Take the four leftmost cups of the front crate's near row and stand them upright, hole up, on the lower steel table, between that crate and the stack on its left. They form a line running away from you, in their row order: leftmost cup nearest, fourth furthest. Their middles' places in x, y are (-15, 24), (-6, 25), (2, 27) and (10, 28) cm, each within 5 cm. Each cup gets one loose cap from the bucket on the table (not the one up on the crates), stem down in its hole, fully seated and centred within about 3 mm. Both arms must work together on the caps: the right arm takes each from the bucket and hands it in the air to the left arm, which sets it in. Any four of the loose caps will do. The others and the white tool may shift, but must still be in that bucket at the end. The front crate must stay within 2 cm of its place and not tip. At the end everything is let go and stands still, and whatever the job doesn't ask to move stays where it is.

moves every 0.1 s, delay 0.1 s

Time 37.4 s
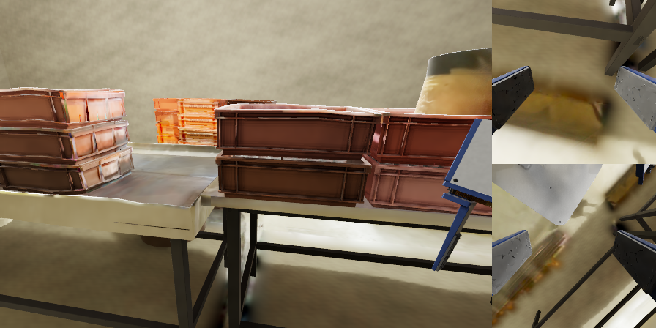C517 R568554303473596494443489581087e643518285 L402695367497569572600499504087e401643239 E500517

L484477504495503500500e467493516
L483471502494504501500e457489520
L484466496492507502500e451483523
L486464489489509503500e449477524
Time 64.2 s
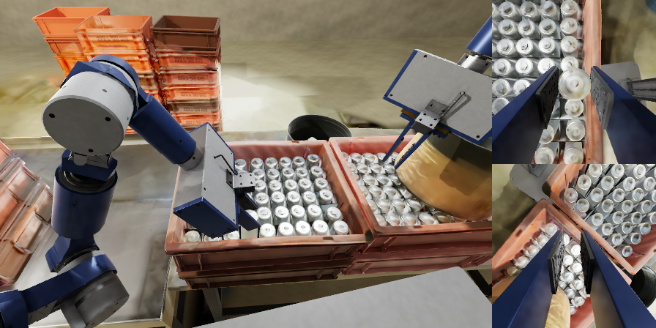C545 R570580330475596489429489570016e644530302 L502597309548588503506501400031e436590286 E489546

L500485500
L500485500
L500490501
L500491500
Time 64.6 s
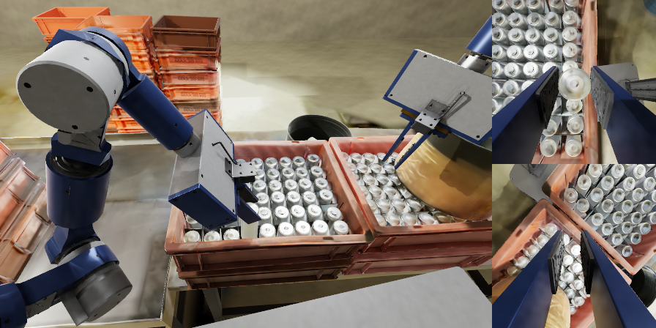C545 R570580330475596489429489570016e644530302 L502591309548588504506501400031e438585287 E489546

L500488500
L501486500
L500486500
L500485500
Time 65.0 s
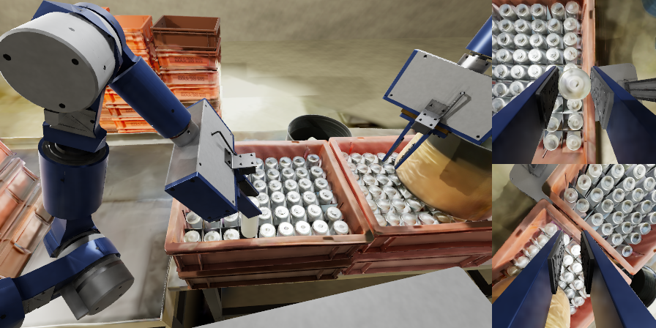C545 R570580330475596489429489570016e644530302 L503586309548588503506501400031e440581288 E489546

L500485500
L500485500
L500485500
L500490500
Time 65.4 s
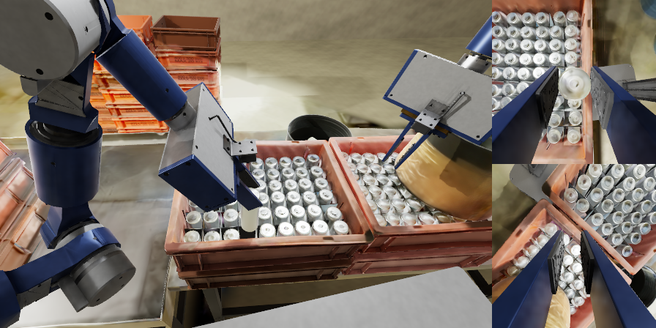C545 R570580330475596489429489570016e644530302 L502580309548587503506501400031e441576289 E489546

L500497500
hold
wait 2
L490499513499493500500e494500502
L460498546498475499500e479501508
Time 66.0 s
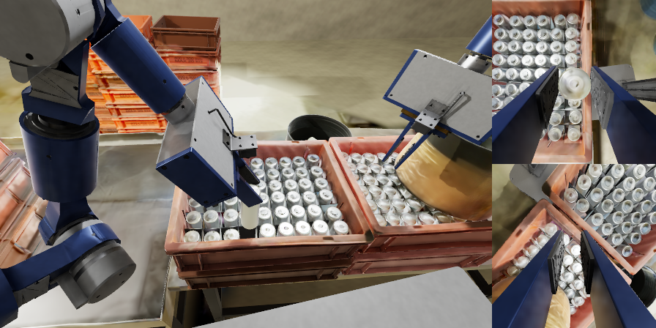C545 R570580330475596489429489570016e644530302 L502578310548587504508500400031e440575289 E489546

L419495579496455497500e462501513
L385490588495444495500e450498514
L371486575495442493500e448494512
L379485553496449493500e454492508
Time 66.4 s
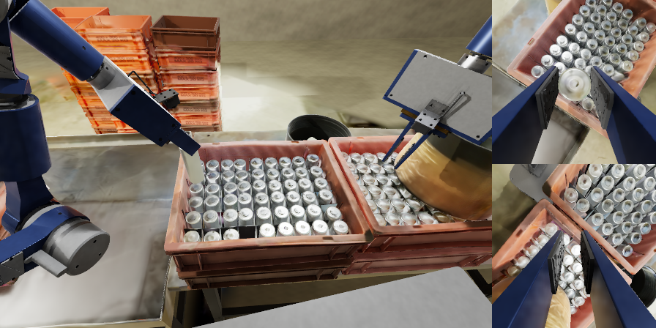C545 R570580330475596489429489570016e644530302 L465576341542586529568491428031e426574294 E489546

L422489526498469495500e472493504
L468494509500488498500e489496501
L494498502
hold
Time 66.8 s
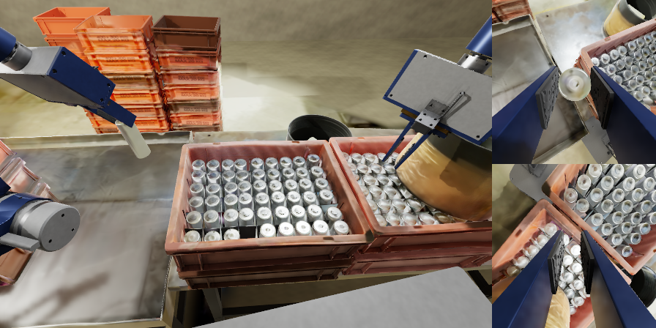C545 R570580330475596489429489570016e644530302 L437572352533585542590484460031e415573296 E489546

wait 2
L499503502500499500500e499502500
L497511510499498499500e497507499
L493523521499496498500e494514497
L488535530499494497500e490521495
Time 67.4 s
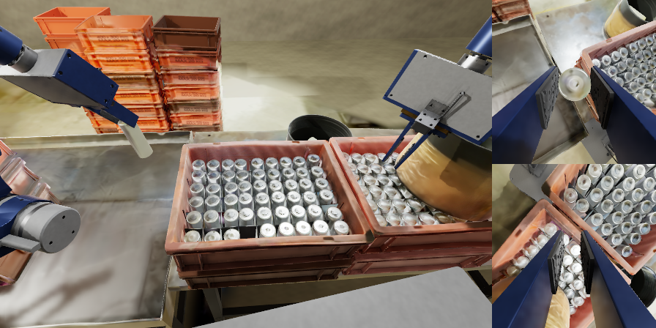C545 R570580330475596489429489570016e644530302 L437575355533584542591483462031e414575295 E489546

L483546535499493497500e488526492
L476558538499492499500e487530490
L470569538499491501500e485533487
L463579535499491502500e484535484
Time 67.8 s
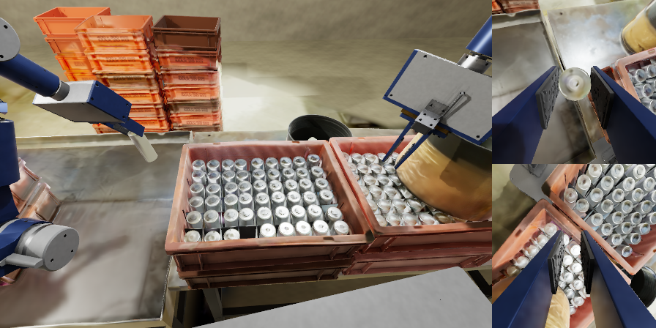C545 R570580330475596489429489570016e644530302 L428596371531584545594480472031e409586291 E489546

L458582528500491504500e485534481
L453587520500492506500e485534479
L454585511499494508500e487530479
L454581503499495508500e488527479
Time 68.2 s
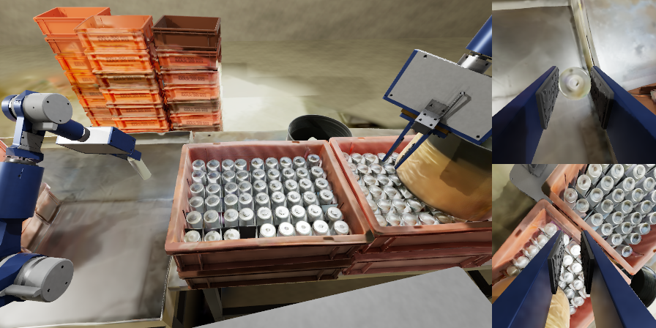C545 R570580330475596489429489570016e644530302 L410631382519585548598487484031e402600284 E489546

L460570498500497508500e489523480
L465560494499498507500e491519482
L474543494499499505500e494512488
L484525496500499504500e496508492
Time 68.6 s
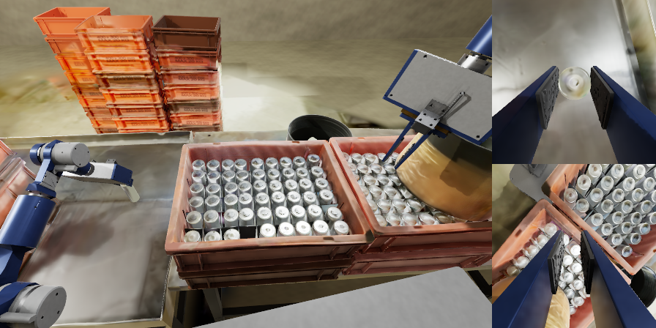C545 R570580330475596489429489570016e644530302 L394660382508587548599498488031e398610276 E489546

L495509498e498503496
L499502499
hold
hold
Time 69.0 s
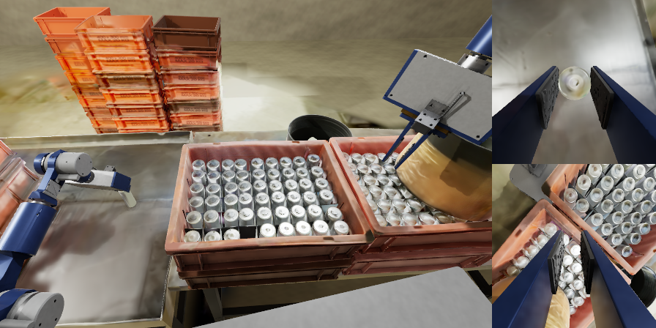C545 R570580330475596489429489570016e644530302 L391664381505588548599501489031e397611274 E489546

hold
L500502500
L500503500
L500504500
L500504500
L500505499
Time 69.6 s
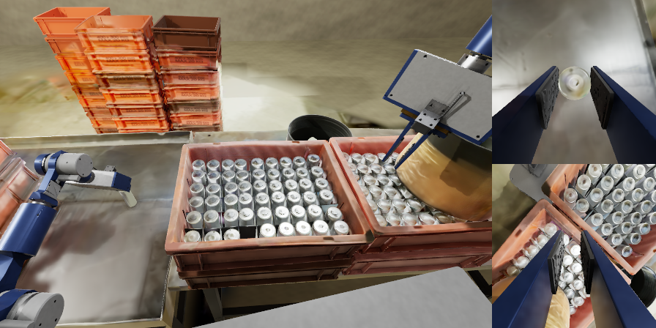C545 R570580330475596489429489570016e644530302 L392665381505587549599501489031e397612274 E489546

L500504500
L500504500
hold
hold
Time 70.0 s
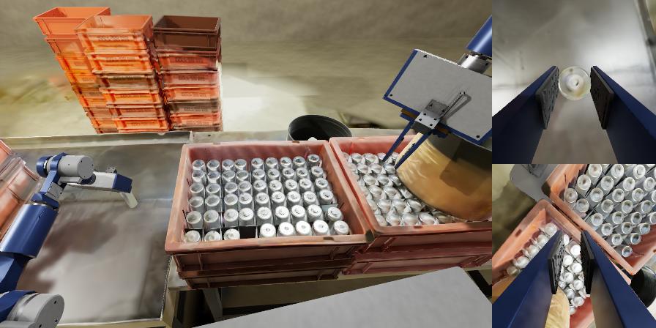C545 R570580330475596489429489570016e644530302 L392667381505587549599500489031e397612274 E489546

hold
hold
L500500500500500500514
L500499500500500500506
hold
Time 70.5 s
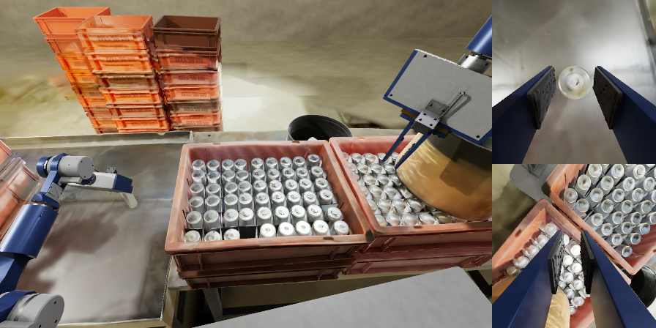C545 R570580330475596489429489570016e644530302 L392667381505587549599500489039e397612274 E489546

hold
hold
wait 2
L500494500
L500488501
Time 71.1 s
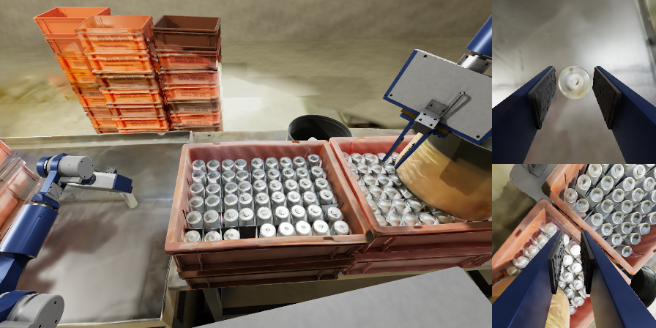C545 R570580330475596489429489570016e644530302 L392667381505587548599500489038e397612274 E489546

L500486501
L500487501
L500493501
L500497501
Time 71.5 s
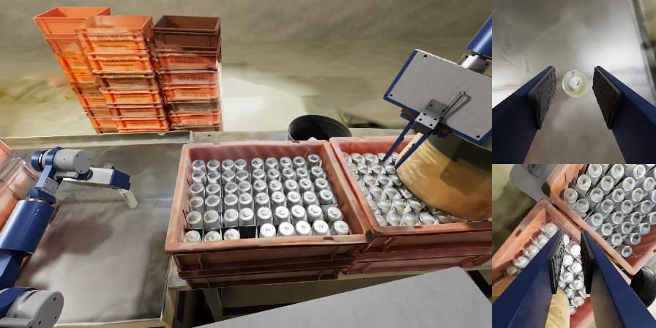C545 R570580330475596489429489570016e644530302 L391662381505587548599501489038e397611275 E489546

hold
hold
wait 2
L507493501500502498500e500498502
L527475503501505495500e501493507
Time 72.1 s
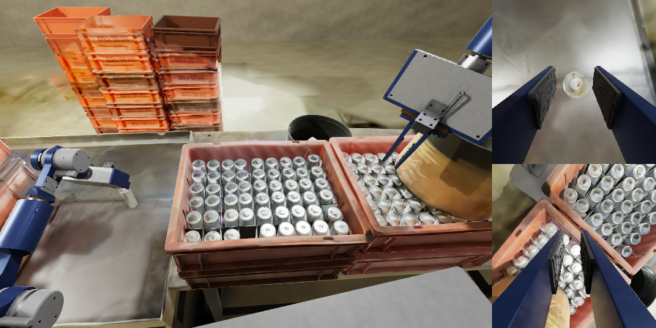C545 R570580330475596489429489570016e644530302 L392661381505587548599500488038e397610276 E489546

L551451503501510491500e503487512
L572429497501517488500e505479519
L585413485502524488500e506474521
L588408469502529491500e507470522
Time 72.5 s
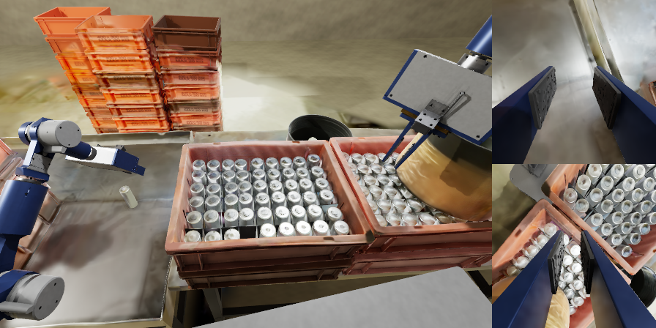C545 R570580330475596489429489570016e644530302 L415638380527585546594487470038e398603281 E489546

L582409451502533495500e508467522
L570416438503535499500e508466520
L552432434503534503500e508469517
L534448437504530506500e507472514
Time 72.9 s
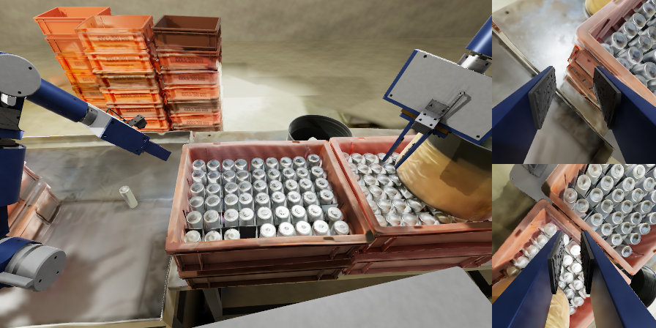C545 R570580330475596489429489570016e644530302 L448601358550582528568483429038e402591289 E488546

L520464450504523507500e505479509
L509481470503514505500e503487505
L503493490501505501500e501496502
L500499498
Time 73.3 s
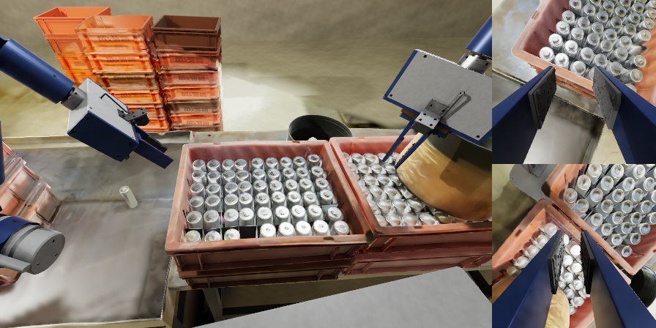C545 R570580330475596489429489570016e644530302 L456588340551584518546491412038e404583293 E488546

hold
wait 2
L507502497500502501500e503500500
L524508490500506503500e512502500
L545514479501511504500e523504500
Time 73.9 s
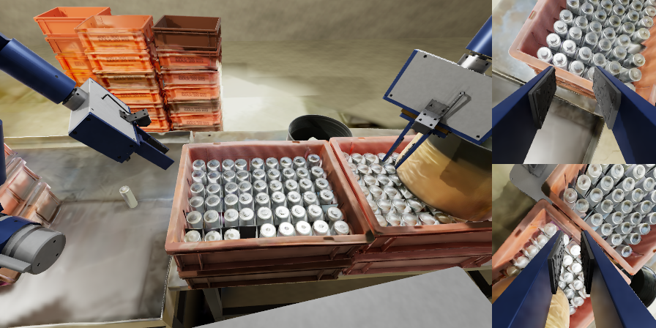C545 R570580330475596489429489570016e644530302 L459589339550585516543492410038e406583293 E489546

L560518469501515505500e530506498
L568519460502517506500e536505497
L565516456503517505500e536504496
L559513455503517504500e534503495
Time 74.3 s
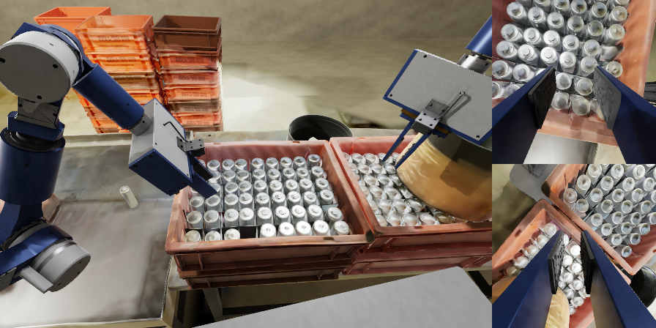C545 R570580330475596489429489570016e644530302 L484597325545589507523496403038e418585292 E489546

L544508463503513502500e526501495
L526504477502508501500e516501496
L510501491501503500500e507500499
L502500498
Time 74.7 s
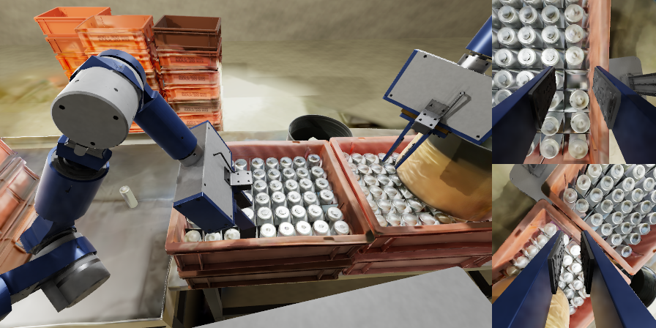C545 R570580330475596489429489570016e644530302 L500599311544590503506501400038e428585290 E489546

hold
hold
hold
L500512500e497508497
L500536499e489525491
